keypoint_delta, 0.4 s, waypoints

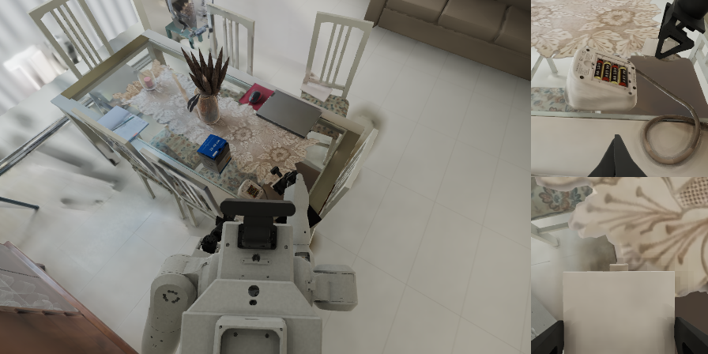R 109 1353 687, -29 91 29, 70 0 71, 71. L -120 1241 475, 45 38 81, 88 0 -48, 0. Camera 1387, 2 88 48, 100 -2 0

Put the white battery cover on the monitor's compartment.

R471469477485486508468487510 L500500500
